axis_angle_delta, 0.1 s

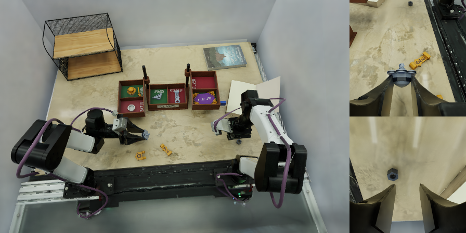R 173 -329 64, 5 20 -98, 99 9 7, 39. L 188 80 87, -2 -99 -11, -100 2 2, 27. Camera -166 -35 902, 47 -3 -88, -8 -100 -1

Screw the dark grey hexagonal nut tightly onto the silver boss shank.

right position: -1.7 -1.0 -0.1; rotation: -0.27 0.88 0.40 5.3; gripper: 3.9
left position: 0.0 0.0 0.0; rotation: 0.29 0.96 -0.02 0.1; gripper: 0.0
